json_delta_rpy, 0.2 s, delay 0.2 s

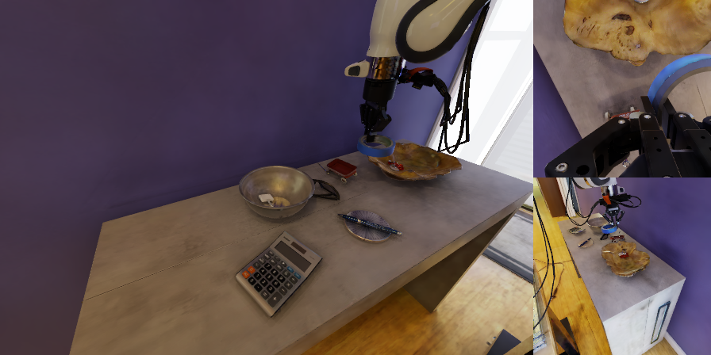R 582 154 144, 3 -12 -99, -89 44 -8, 12. Camera 221 715 382, 74 -41 -53, -50 -86 -2

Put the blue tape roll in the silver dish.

{"arm": {"position": {"x": 7.7, "y": 54.3, "z": 2.2}, "rotation": {"roll": 1.8, "pitch": -0.5, "yaw": -0.9}, "grip": 0.00}}
